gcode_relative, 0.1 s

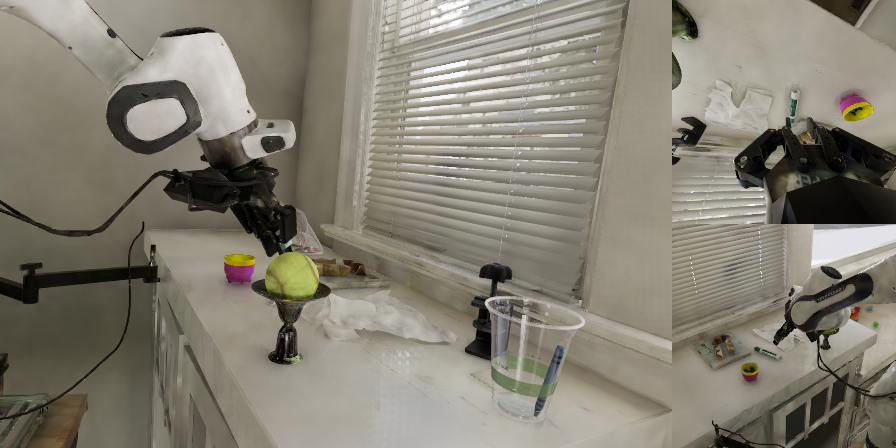R 440 128 91, 44 27 -86, -52 86 0, 34. Camera 317 -591 241, 29 95 -13, 96 -28 9

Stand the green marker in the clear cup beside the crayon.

G91 G1 X2.2 Y1.6 Z-7.9 A-0.2 B0.1 C-0.8 S41.6
